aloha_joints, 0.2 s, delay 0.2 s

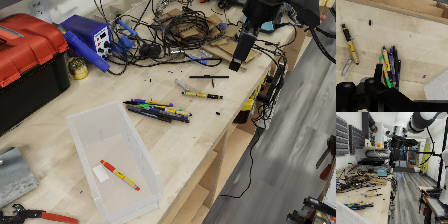R joints 6 -25 2 -150 7 137 -10, 435 73 267, 18 9 -98, -23 97 4, 81. Camera 260 617 652, 39 -58 -71, -83 -56 0
[0.096, -0.444, 0.043, -2.622, 0.124, 2.389, -0.175, 0.91]

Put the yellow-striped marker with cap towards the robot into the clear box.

[0.080, -0.296, -0.078, -2.638, 0.124, 2.563, -0.412, 0.76]
